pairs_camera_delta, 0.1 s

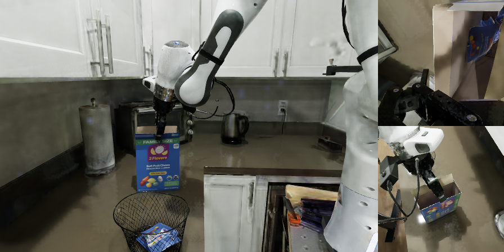R -122 22 829, -23 76 61, 12 65 -75, 88. Camera 447, 0 -97 -23

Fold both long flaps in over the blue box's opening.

position x=-2 y=+6 z=+5 rotation rx=-6.2 ry=+0.2 rz=-0.9 grip=-1
